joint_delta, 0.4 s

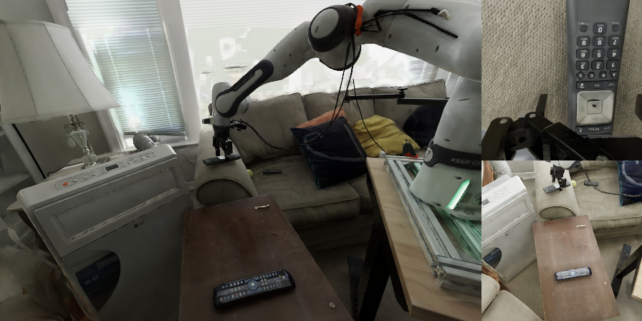R joints -31 67 26 -66 -22 130 -63, 747 -157 142, 6 10 -99, -85 53 0, 84. Camera 289 581 529, 40 -81 -42, -91 -40 -8

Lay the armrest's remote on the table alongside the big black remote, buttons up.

R501494498490495502506460
